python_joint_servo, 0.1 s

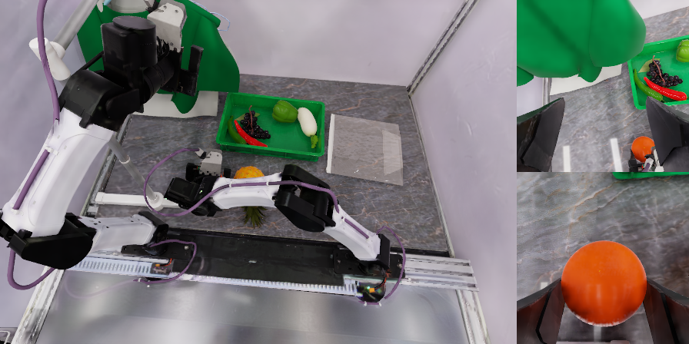R joints 79 139 106 -33 58 70, 220 189 40, 86 7 -50, 0 -99 -14, 76. L joints -27 65 91 -48 -22 4, 300 229 415, 94 -6 -35, -14 -97 -20, 84. Camera -184 13 837, 49 2 -87, 8 -100 2
right.servo_j([1.373, 2.423, 1.846, -0.571, 1.009, 1.226])
right.gripper.move(0.076)
left.servo_j([-0.476, 1.126, 1.582, -0.831, -0.389, 0.073])
left.gripper.move(0.084)

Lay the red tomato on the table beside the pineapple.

right.servo_j([1.373, 2.411, 1.844, -0.578, 1.017, 1.231])
right.gripper.move(0.036)
